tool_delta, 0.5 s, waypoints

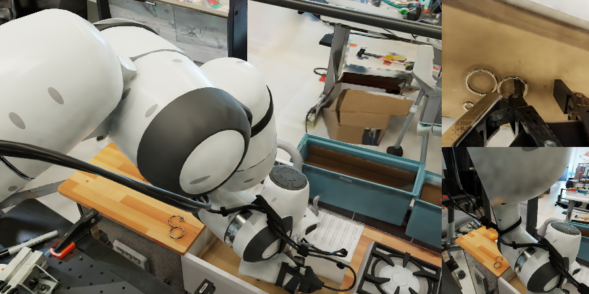R 111 849 535, -2 100 5, -97 -3 23, 42. Camera 882, 0 65 76, 100 0 0

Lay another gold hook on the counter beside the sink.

R498500508501500500476
